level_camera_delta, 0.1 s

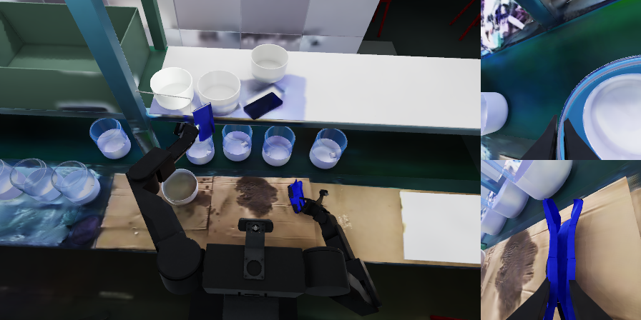R 309 1208 534, -49 44 75, 74 67 9, 14. L -262 1070 834, -33 74 59, 88 47 -11, 6. Camera 1254, 1 85 53, 100 -2 0

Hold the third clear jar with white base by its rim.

R500498501502500500486 L500495506503499498494
